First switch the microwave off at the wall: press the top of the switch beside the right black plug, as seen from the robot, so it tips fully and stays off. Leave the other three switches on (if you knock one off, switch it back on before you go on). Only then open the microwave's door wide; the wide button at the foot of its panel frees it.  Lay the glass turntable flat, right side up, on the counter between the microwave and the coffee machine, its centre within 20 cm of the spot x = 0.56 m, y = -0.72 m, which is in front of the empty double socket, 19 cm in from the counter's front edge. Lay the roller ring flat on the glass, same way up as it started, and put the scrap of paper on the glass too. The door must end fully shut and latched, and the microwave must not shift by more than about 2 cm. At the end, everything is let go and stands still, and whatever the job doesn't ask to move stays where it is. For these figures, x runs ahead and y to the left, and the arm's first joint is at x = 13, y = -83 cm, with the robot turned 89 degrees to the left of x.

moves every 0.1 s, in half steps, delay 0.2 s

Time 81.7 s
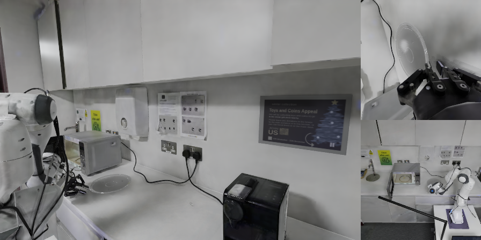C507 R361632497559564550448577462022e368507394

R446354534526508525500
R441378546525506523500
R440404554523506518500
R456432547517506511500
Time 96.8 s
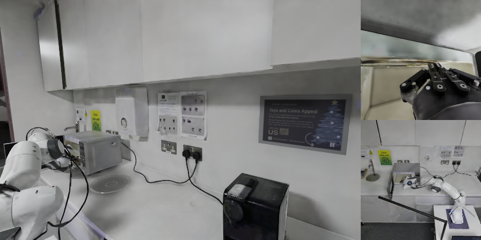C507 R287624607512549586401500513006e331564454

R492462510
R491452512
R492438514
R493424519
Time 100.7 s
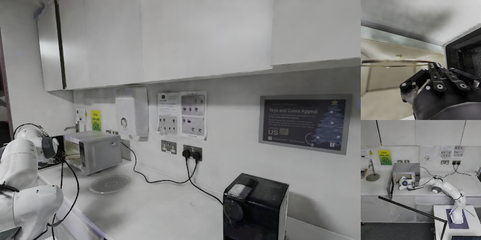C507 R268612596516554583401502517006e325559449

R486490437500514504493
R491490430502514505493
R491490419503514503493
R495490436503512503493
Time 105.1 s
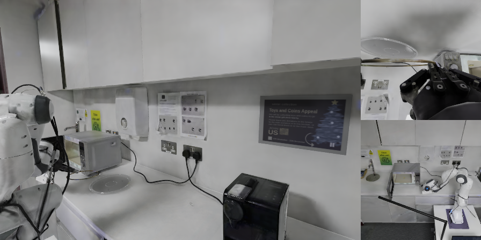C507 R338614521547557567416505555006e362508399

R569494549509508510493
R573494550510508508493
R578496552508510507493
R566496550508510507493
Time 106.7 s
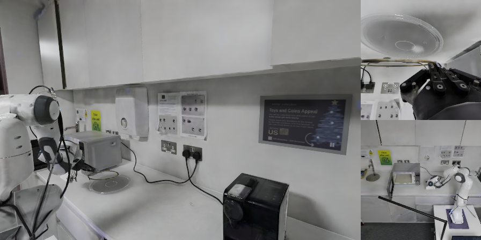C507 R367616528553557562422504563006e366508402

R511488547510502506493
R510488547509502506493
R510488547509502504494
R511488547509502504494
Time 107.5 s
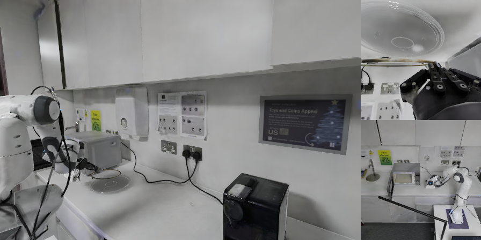C507 R369616532553556563423501564006e364509404

hold
R498498495
R498498493
R498498493
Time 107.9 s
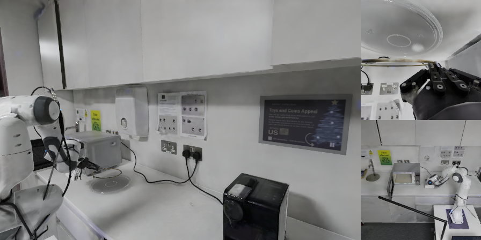C507 R369615535553556564423500564006e363509406

R498498493
R498498493
R498498493
R498498493
R498498493
R507518494
R514538497
R522556500
R529570503
R529566507
R524560510
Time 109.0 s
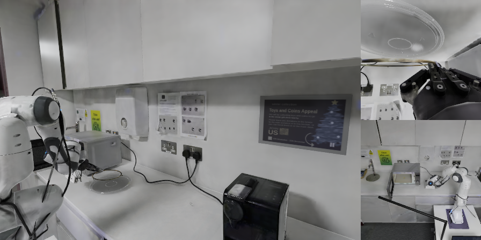C507 R370619534553555565423499563006e362509407

R515548512
R509538514
R509532516
R508528518
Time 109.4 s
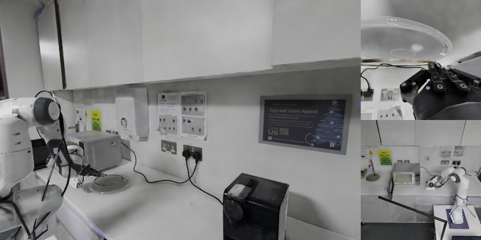C507 R372626533553556564423500564006e360511411

R507522520
R507516520
R507510520
R507508520
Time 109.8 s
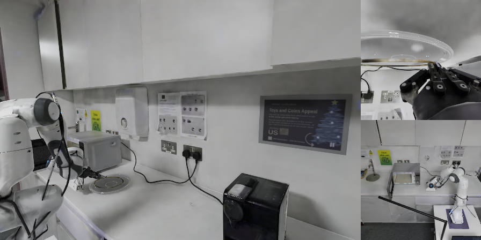C507 R372629532553556564423500564006e358512413

R508506518500500500514
R507506516500500500513
R506506511500500500513
R504504506
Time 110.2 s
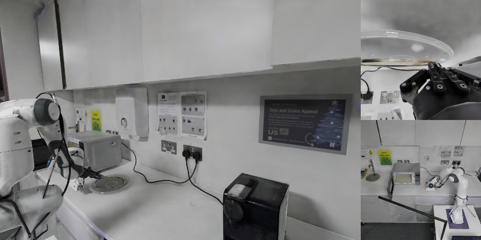C507 R373630534553556564423500564011e358512414

R501502503
hold
hold
hold
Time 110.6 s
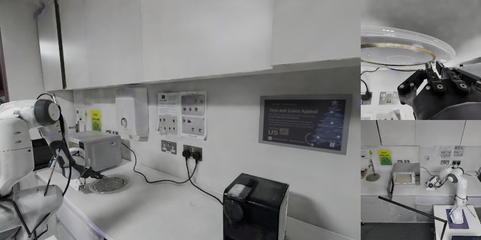C507 R374631535553556564423500564019e357513415

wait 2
R499498497
R499466497
R499434497
R500388496500500500515
R501354492498500499515
R503380486497502497513
R506422479
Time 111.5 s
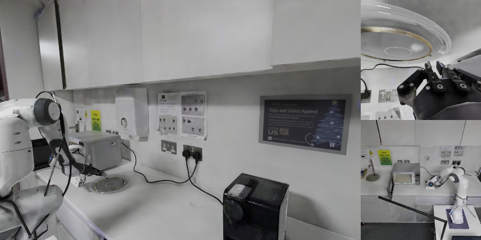C507 R373623537552556565423498563027e360511412

R506468474493502495500
R505500472491504494500
R506510474491504494500
R505508476491504494500
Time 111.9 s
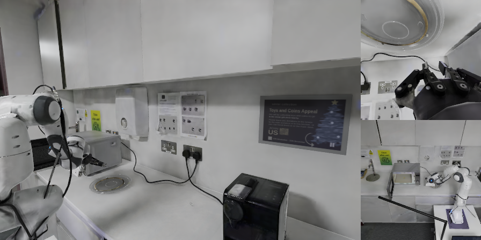C507 R373609538551555567422496563035e366508404

R501504481495502496500
R496498488
R497494492
R497494497
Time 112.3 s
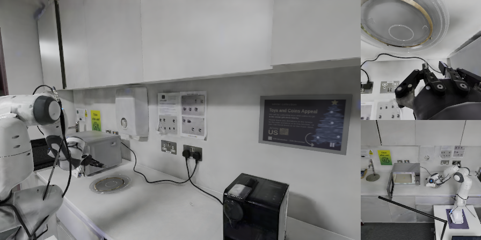C507 R374611535553556564423499564035e366508403

R500496500
hold
hold
hold
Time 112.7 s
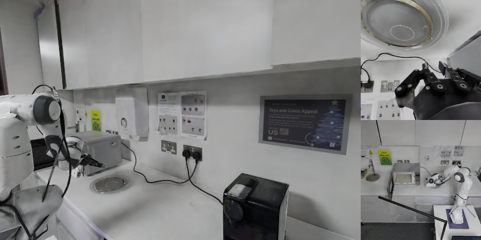C507 R373610535553556564423500564035e367508402

hold
R507500503500502500500e499500504
R528496507498508499500e498502506
R560492511496516499500e497502512
R599486515496526499500e497504518
R640478521494534498500e496506526
R674476521492544499500e496510537
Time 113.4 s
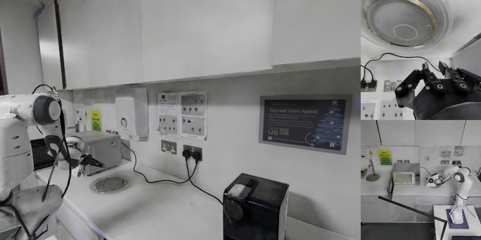C507 R377610534556556561426501568035e367508402

R702478515489550500500e496512548
R721482506488556502500e498516559
R736488490485560505500e506520567
R745494474484564509500e516524573
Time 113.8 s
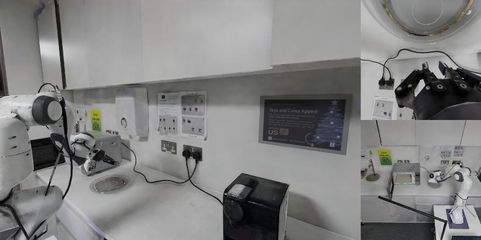C507 R403607532568560543444504583035e369509404

R746504455483566515500e527528577
R743514439485566522500e543530577
R737524422486566529500e556534576
R727530409489564534500e571538571
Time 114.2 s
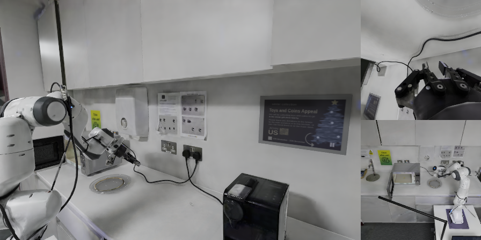C507 R439605523573567513474509596035e372510409

R714536399494562538500e583540563
R698542395498558542500e593544552
R683544391503554546500e602546540
R667546394509550549500e609548530
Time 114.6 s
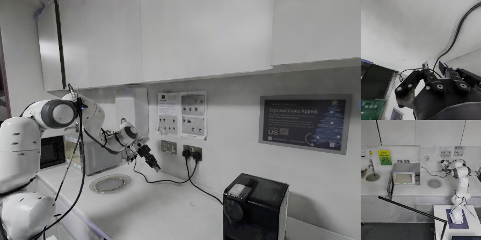C507 R472608504558580486506513599035e380513415

R654544397516546547500e612548516
R641540405521542545500e610548505
R630534411527536541500e608548493
R617530421528532537500e600546486
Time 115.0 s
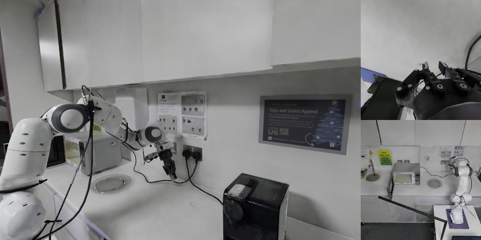C507 R495613484531593478528513595035e393518416

R605522430531528531500e592544480
R594518442528524526500e583542479
R580514454526520521500e573538479
R567512466520516514500e560534483
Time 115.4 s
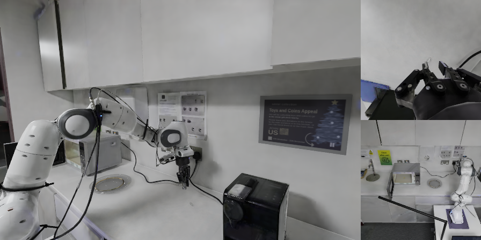C507 R509616469509599489540507591035e405521413

R552510482513512510500e547530490
R539510494509508506500e535524499
R529510503503506503500
R524510505
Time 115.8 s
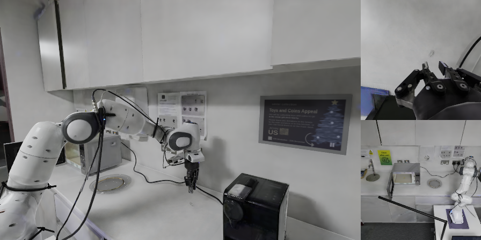C507 R516617462501600499546501589035e411524409

R523510502
R524512499
R525512497
R523512496
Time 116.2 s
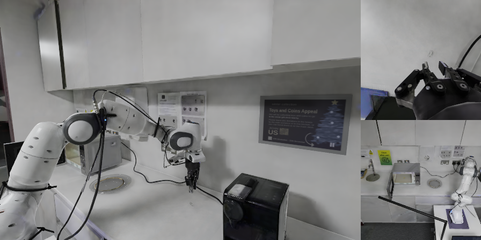C507 R516617463500600500546500589035e412525409

R519508497
R512504498
hold
R497496501
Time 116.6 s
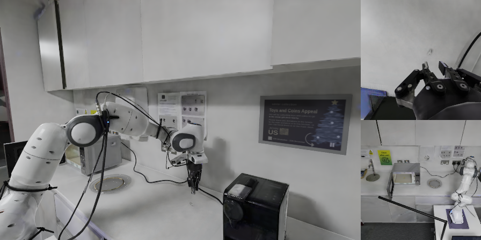C507 R519618463500600500547501588035e414526410

R495496502
R493496502
R494498500
R494498500
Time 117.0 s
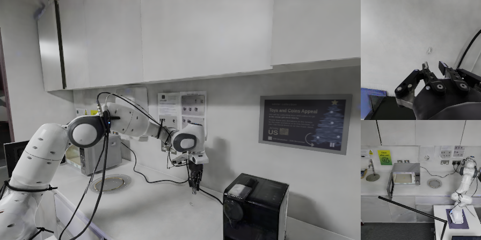C507 R520618463500600500548501588035e415527410

R494498498
R494498498
R495498496
R495498496
R486522503500506500500
R479546511500512500500
R472566517501518498500
R474572522501518496500
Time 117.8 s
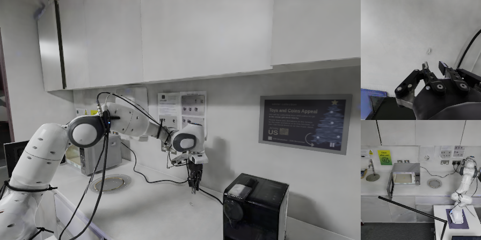C507 R519619463499600499549501587035e415527410

R482562519501516496500
R490552513501510496500
R502546507502506494500
R509544506502504494500
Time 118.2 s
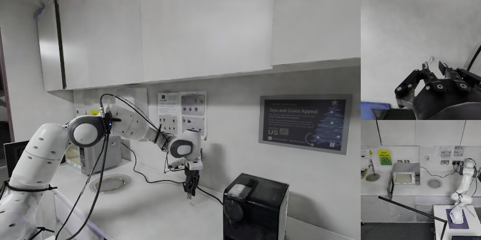C507 R514627465498600499556502583035e414527411

R511542504502502494500
R511534504
R513530505
R512526507
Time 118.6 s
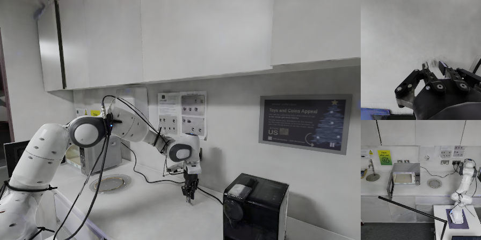C507 R513632466498600499558502582035e414527412

R512526507
R512528507
R512530507
R512530507
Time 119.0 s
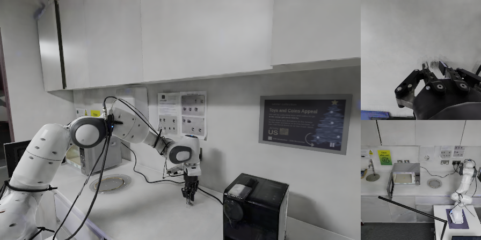C507 R513634465498600499558502582035e415528412

R512526507
R512520507
R512516507
R512514507
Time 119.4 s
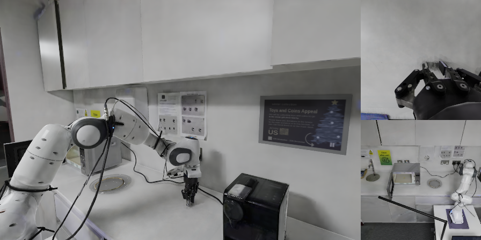C507 R513636465498600499558502581035e415529412

R509512506
R506510502
R503508499
R501508498
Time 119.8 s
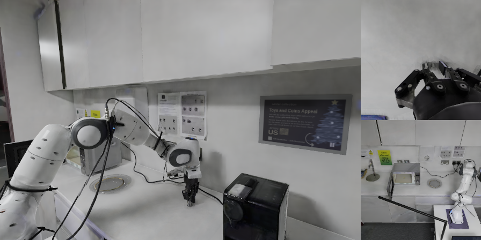C507 R514637466500600500558500582035e416529413

R501508498
R501508498
R501508498
R501508498
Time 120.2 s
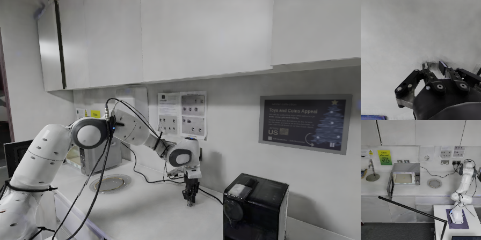C507 R515637467500600500558500581035e416529413

R501508498
R501508498
R501508498
R501508498
R501506498
R501506498
R501506498500500500465
R501506498500500500465
R500506496499500502468
R497504497499500502478
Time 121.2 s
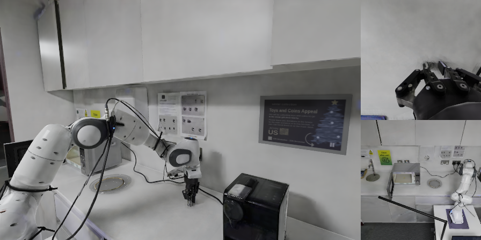C507 R515637467500600500558500581027e416529413

R496500500499498502489
R494496500499498502490
R494496500499498502490
R494496500499498502490
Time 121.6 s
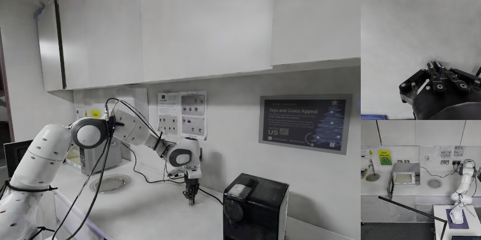C507 R515637466501600500558500581010e415529413

R494496500
R494496500
R494496500
R494496500
R494470500
R494444500
R494418498
R499394497
R501382496
R503380497
R504410495
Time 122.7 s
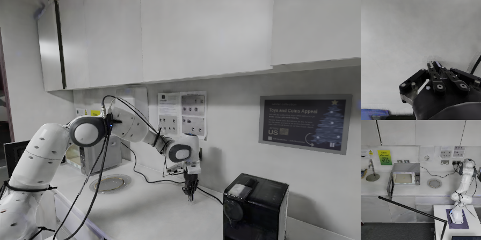C507 R514630467500600500558501581010e413527412

R506440496
R506466496
R506478496
R506480496
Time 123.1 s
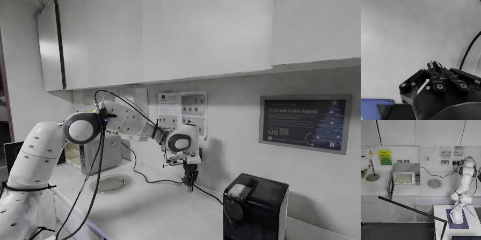C507 R514619467500600500558500582010e411524411

R506480496
R508480497
R508484497
R506490496
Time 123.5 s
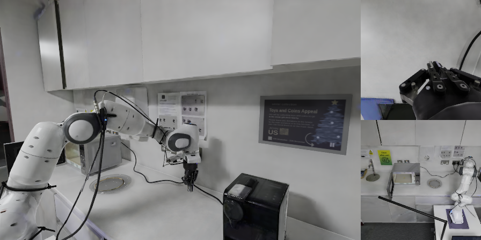C507 R514618467500600500558500582010e411524410

R503498497
hold
R501504498
R501504498
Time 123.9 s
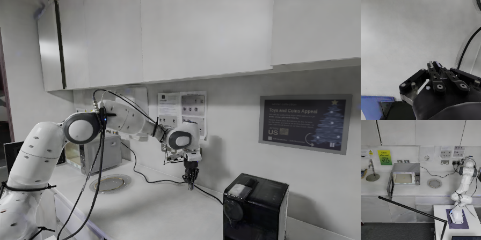C507 R514616466500600500558500581010e411524410

R501504498
hold
hold
hold
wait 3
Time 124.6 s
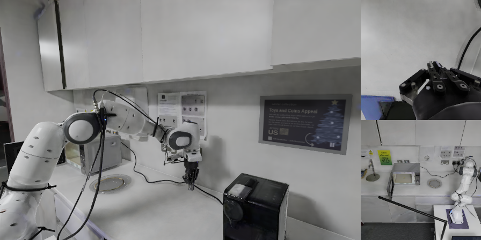C507 R514616466500600500558501582010e411524410

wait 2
R492500510501496498490e496496500
R474500533501484498490e485492505
R443500568501468496490e470484512
R404500606502448494490e450476519
R361500639504428491490e429466522
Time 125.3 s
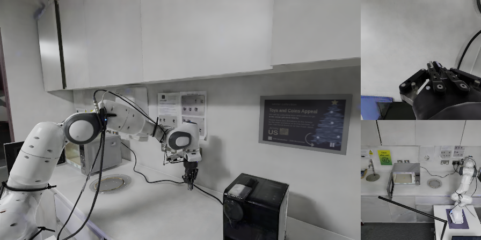C507 R513617468499600500554500584010e410524411

R319498659504410489490e408456520
R284496662505398487490e393450509
R253496652506388485490e382446499
R318496592504418489490e410456488
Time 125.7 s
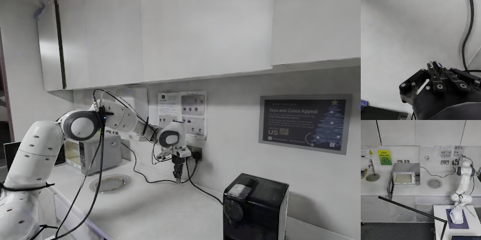C507 R494618491500600502520498598010e404522415

R307498574507414488490e409456475
R293500562507404488490e409456464
R254504562510388487490e403456457
R222506556510382485490e398456447
